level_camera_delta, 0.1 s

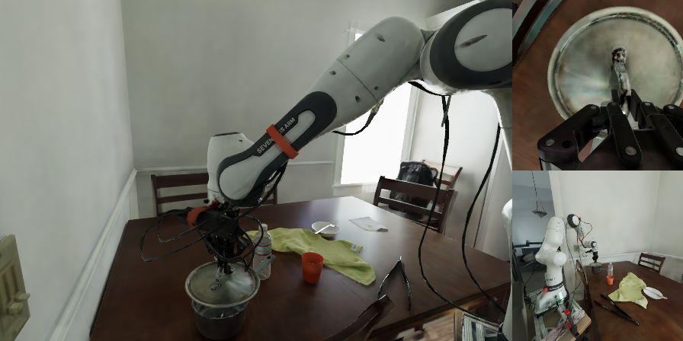R -73 383 585, -2 100 1, -89 -2 46, 14. Camera 556, 1 21 98, 100 -3 0

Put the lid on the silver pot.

R490504503499501499486
